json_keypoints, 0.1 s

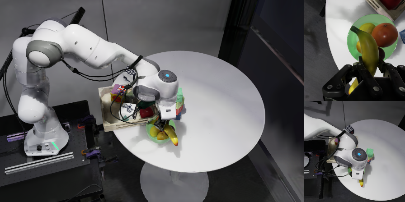R 541 -182 150, 0 3 -100, 81 59 2, 35. Camera 282 -898 1222, 17 63 -76, 96 -27 0
{"arm": {"points": [540.8, -186.3, 269.4, 519.0, -198.3, 148.9, 563.0, -166.2, 150.1]}}

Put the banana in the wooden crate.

{"arm": {"points": [474.4, -111.3, 281.3, 465.0, -115.8, 161.4, 483.0, -106.7, 161.3]}}
